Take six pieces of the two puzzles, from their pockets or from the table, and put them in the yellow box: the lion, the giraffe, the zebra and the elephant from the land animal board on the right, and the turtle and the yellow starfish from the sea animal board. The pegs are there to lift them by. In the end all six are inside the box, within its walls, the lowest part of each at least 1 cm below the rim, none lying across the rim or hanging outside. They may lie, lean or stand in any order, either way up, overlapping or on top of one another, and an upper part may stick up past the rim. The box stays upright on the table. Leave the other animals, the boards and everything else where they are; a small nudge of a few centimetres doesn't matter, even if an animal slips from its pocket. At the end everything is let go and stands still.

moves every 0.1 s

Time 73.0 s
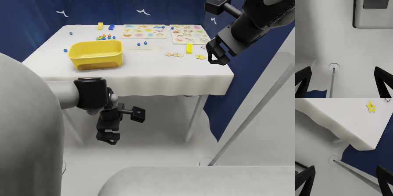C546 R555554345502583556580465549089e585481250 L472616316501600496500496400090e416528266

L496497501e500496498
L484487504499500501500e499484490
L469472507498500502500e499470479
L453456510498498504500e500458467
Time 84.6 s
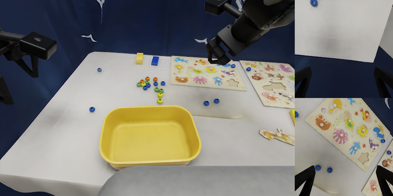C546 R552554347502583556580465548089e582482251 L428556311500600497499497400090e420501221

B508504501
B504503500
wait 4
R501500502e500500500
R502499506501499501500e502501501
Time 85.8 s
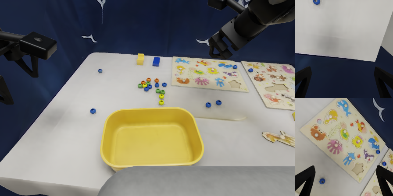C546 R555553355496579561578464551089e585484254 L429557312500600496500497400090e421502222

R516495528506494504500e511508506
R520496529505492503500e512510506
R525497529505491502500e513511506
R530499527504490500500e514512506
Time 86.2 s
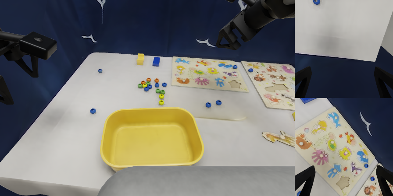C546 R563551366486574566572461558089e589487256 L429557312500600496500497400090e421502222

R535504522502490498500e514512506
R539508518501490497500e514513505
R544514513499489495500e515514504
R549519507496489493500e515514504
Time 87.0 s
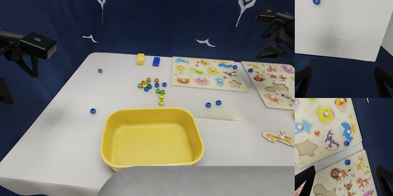C546 R600565369484585551540458582089e600497259 L429557312500600496500497400090e421502222

R564537471484493487500e511513500
R563536465482494487500e510512499
R561534460481495487500e509511499
R558531457481496488500e508510499
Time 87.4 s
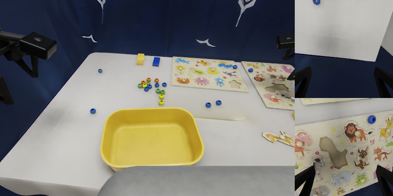C546 R621577358496595530527472592089e603501259 L429557312500600497500497400090e421502222

R554527456481497490500e508509498
R549522458482498491500e507508499
R542517462484499492500e505507499
R533514467487499493500e504505498
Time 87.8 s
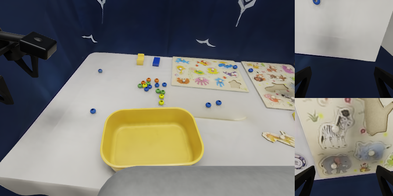C546 R641586341509599506520492598089e606504258 L429557312500600497500497400090e421502222

R524509475491499495500e503504498
R515505484494500498500e502502499
R508502492497500499500e501502500
R503501497
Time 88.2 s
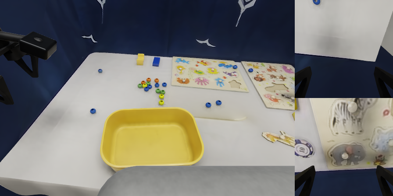C546 R647588335513599498520499598089e606505258 L429557312500600497500497400090e421502222

hold
hold
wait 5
R501504499499500500460
R501508499500500500460
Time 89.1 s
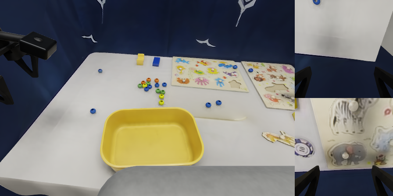C546 R647589334513599497519500598065e607506258 L429557312500600497500497400090e421502222

R501512499500500500460
R501512501500500500475
R501511501500500500491
R501510501
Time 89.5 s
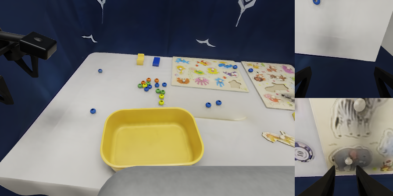C546 R648593333513599496520501598030e607507259 L429557312500600497500497400090e421502222

R500507503
R500507503
R501508503
R502508502
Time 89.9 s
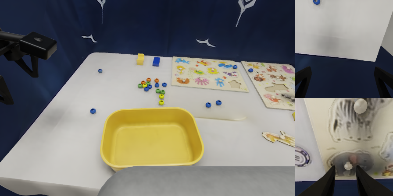C546 R648595334513599497520501598030e607508260 L429557312500600497500497400090e421502222

R501506502
R500503502
R500501503
R500501503
R500501503
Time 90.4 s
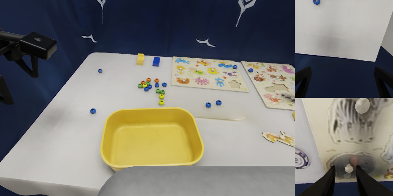C546 R648596333513599497520501598030e607508260 L429557312500600497500497400090e421502222

R500500503
hold
hold
hold
hold
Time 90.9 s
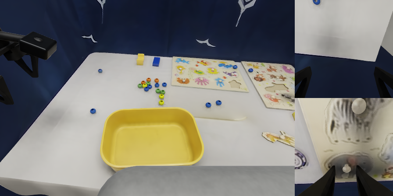C546 R648596334513599497519500598030e607508261 L429557312500600497500497400090e421502222

R500500500500500500470
R500500500500500500470
R500501500500500500483
R500500500500500500490
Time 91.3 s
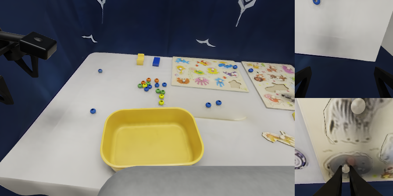C546 R648596334513599497519500598010e607508261 L429557312500600497500497400090e421502222

R500500500500500500490
R500500500500500500490
R500496500
R500491500
R500475499
R499459499
R500468500
